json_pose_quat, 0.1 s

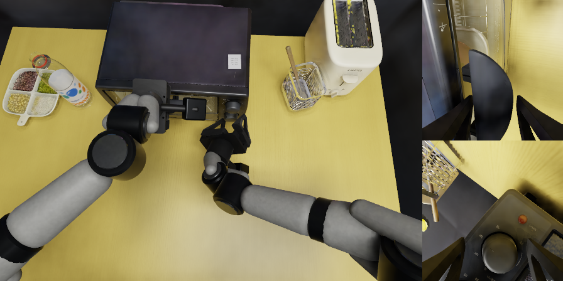R 514 -15 79, 87 -31 -38, 4 81 -59, 62. L 510 155 171, 39 -2 -92, -92 4 -39, 44. Camera 278 27 703, 28 2 -96, 2 -100 -1
{"right": {"position": [0.514, -0.015, 0.079], "rotation": [0.485, -0.143, 0.817, -0.277], "gripper": 0.062}, "left": {"position": [0.510, 0.155, 0.171], "rotation": [0.138, -0.676, 0.709, -0.146], "gripper": 0.044}}

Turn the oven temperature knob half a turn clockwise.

{"right": {"position": [0.513, -0.013, 0.081], "rotation": [0.471, -0.181, 0.793, -0.340], "gripper": 0.054}, "left": {"gripper": 0.045}}
